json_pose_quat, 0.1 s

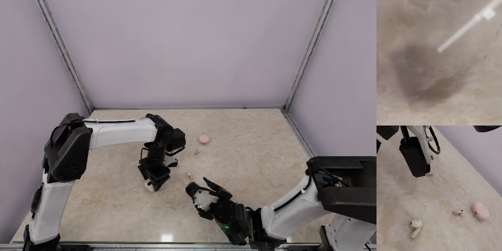R 184 -48 104, 86 46 -21, 49 -64 59, 42. L 228 133 53, -18 21 -96, -71 -70 -2, 54. Camera -153 -16 674, 75 2 -67, 1 -100 -2
{"right": {"position": [0.184, -0.048, 0.104], "rotation": [0.049, 0.655, 0.421, 0.626], "gripper": 0.042}, "left": {"position": [0.228, 0.133, 0.053], "rotation": [0.064, -0.913, 0.382, 0.124], "gripper": 0.054}}

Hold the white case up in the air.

{"right": {"position": [0.180, -0.031, 0.102], "rotation": [0.132, 0.613, 0.480, 0.613], "gripper": 0.041}, "left": {"position": [0.224, 0.116, 0.072], "rotation": [0.024, -0.963, 0.242, 0.118], "gripper": 0.013}}
